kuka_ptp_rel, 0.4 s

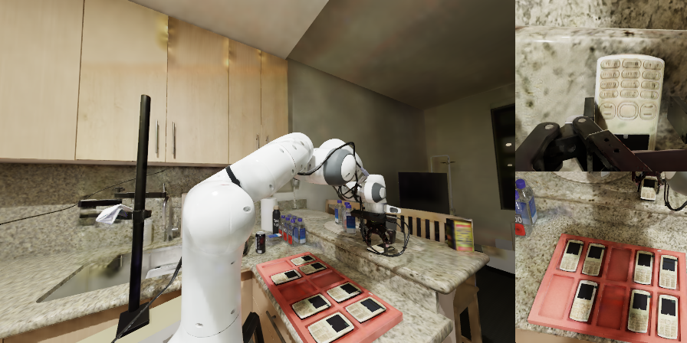R joints -15 58 10 -59 -9 117 11, 769 -121 135, 0 0 -100, 27 96 0, 64. Camera -126 -287 467, 65 76 5, 76 -65 -1

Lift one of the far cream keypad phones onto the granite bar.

PTP_REL {A1 0.47, A2 -10.30, A3 1.41, A4 -13.38, A5 -0.05, A6 2.82, A7 3.36}
GRIP(86.2)
